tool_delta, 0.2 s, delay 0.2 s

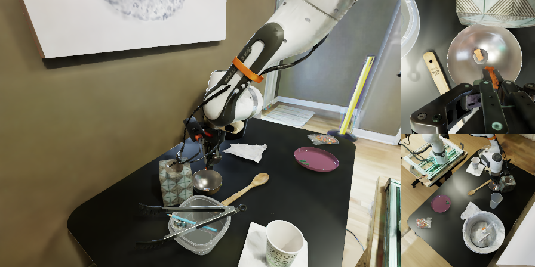R 19 447 582, -14 99 -5, -25 2 97, 8. Camera 567, -1 47 88, 100 3 0

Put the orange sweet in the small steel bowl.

R500501517500500500499
